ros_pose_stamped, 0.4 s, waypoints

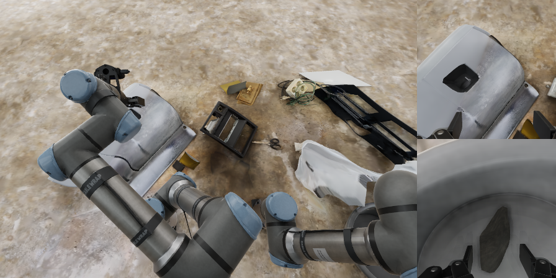R -172 -803 36, 0 0 -100, -96 29 0, 62. L 370 316 438, 48 0 -87, 1 -100 1, 88. Camera -118 36 1047, 47 -3 -88, -6 -100 0
right_pose: {position: {x: -0.1717, y: -0.8026, z: 0.0359}, orientation: {x: -0.595, y: 0.804, z: 0.001, w: 0.002}}
right_gripper: {position: 0.0617}
left_pose: {position: {x: 0.3696, y: 0.3164, z: 0.4376}, orientation: {x: 0.968, y: 0.007, z: 0.250, w: 0.001}}
left_gripper: {position: 0.0875}

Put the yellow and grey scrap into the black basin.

right_pose: {position: {x: -0.1703, y: -0.8028, z: 0.0430}, orientation: {x: -0.594, y: 0.805, z: 0.000, w: 0.001}}
right_gripper: {position: 0.0637}
left_gripper: {position: 0.0876}
